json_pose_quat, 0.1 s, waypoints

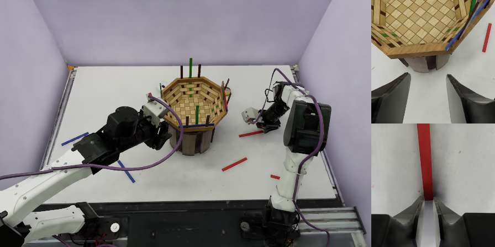R 392 -360 16, -4 32 -95, 99 15 1, 10. L 251 46 253, 63 -66 -41, -72 -69 0, 44. Camera -169 -10 927, 55 -1 -84, -1 -100 1
{"right": {"position": [0.392, -0.360, 0.016], "rotation": [0.119, -0.641, -0.750, -0.110], "gripper": 0.010}, "left": {"position": [0.251, 0.046, 0.253], "rotation": [0.211, 0.772, -0.329, 0.501], "gripper": 0.044}}

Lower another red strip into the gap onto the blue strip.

{"right": {"position": [0.362, -0.339, 0.076], "rotation": [0.088, -0.642, -0.747, -0.150], "gripper": 0.000}, "left": {"position": [0.251, 0.045, 0.254], "rotation": [0.214, 0.770, -0.332, 0.501]}}
